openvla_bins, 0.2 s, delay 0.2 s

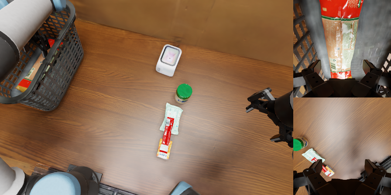R 309 70 502, -1 36 93, 54 79 -30, 85. L -480 -194 813, -13 69 71, 94 30 -13, 85. Camera 820, 0 -34 -94

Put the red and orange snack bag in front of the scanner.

128 128 128 128 128 128 255 128 128 129 128 128 128 254
